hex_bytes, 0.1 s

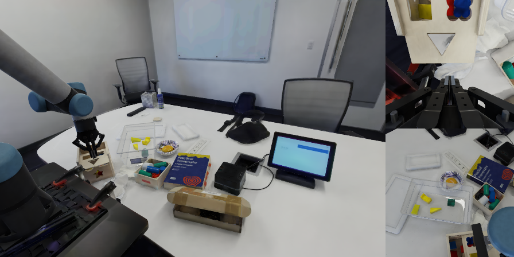R -447 461 667, 14 95 -28, 89 0 46, 1. Camera 656, -2 47 88, 100 3 0

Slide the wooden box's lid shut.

7FF7FE843800800800FEC
